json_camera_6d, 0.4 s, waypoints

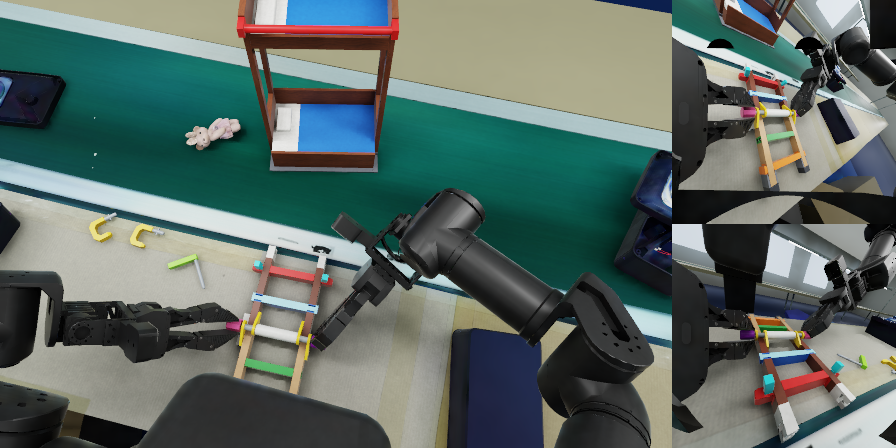R -27 210 827, -64 75 19, 11 -15 98, 20. L -197 186 832, 76 9 64, -16 98 6, 22. Camera 881, 0 -39 -92
{"right": {"position": [-0.027, 0.210, 0.827], "rotation": [-0.762, -0.648, -0.015, 0.110, -0.153, 0.982], "gripper": 0.020}, "left": {"position": [-0.197, 0.186, 0.832], "rotation": [0.626, 0.148, -0.766, -0.165, 0.985, 0.056], "gripper": 0.022}}

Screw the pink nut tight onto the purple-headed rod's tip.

{"right": {"position": [-0.028, 0.210, 0.827], "rotation": [-0.761, -0.648, -0.017, 0.108, -0.152, 0.982], "gripper": 0.038}, "left": {"position": [-0.197, 0.186, 0.832], "rotation": [0.626, 0.148, -0.766, -0.163, 0.985, 0.057], "gripper": 0.000}}
